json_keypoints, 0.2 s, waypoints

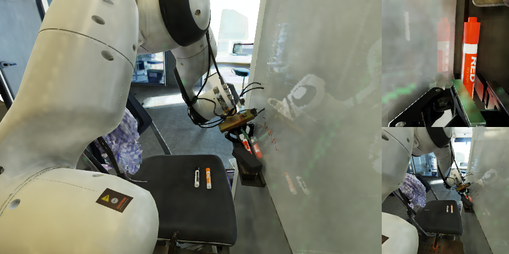R 628 -322 136, 3 -51 -86, -7 86 -51, 22. Camera -119 -180 583, 88 13 -45, 15 -99 1
{"arm": {"points": [624.7, -260.8, 239.2, 629.5, -339.8, 146.6, 626.8, -304.2, 125.4]}}

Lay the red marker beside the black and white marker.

{"arm": {"points": [624.0, -258.1, 240.1, 628.4, -327.3, 141.6, 627.1, -310.0, 131.5]}}
